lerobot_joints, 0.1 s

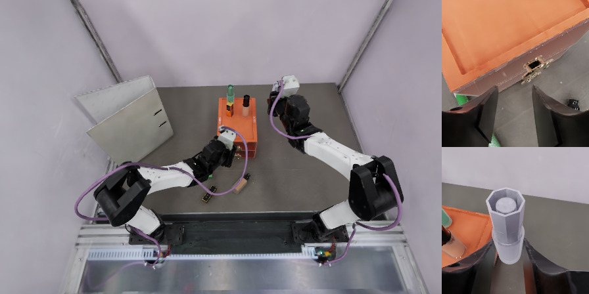R joints 23 85 56 22 13 1, 454 -154 249, 97 18 -15, 18 -98 0, 30. L joints -49 87 40 18 -15 -8, 304 26 106, 76 -45 -48, -52 -86 -1, 41. Camera -155 30 924, 51 3 -86, -1 -100 -4
{"right_j1.pos": 22.9, "right_j2.pos": 85.0, "right_j3.pos": 55.5, "right_j4.pos": 21.8, "right_j5.pos": 13.0, "right_j6.pos": 0.6, "right_grip.pos": 35, "left_j1.pos": -48.6, "left_j2.pos": 86.9, "left_j3.pos": 40.0, "left_j4.pos": 18.0, "left_j5.pos": -15.4, "left_j6.pos": -7.6, "left_grip.pos": 48}

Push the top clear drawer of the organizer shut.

{"right_j1.pos": 22.9, "right_j2.pos": 85.0, "right_j3.pos": 55.5, "right_j4.pos": 21.8, "right_j5.pos": 13.0, "right_j6.pos": 0.6, "right_grip.pos": 0, "left_j1.pos": -47.4, "left_j2.pos": 88.7, "left_j3.pos": 41.9, "left_j4.pos": 20.6, "left_j5.pos": -13.6, "left_j6.pos": -6.2, "left_grip.pos": 48}
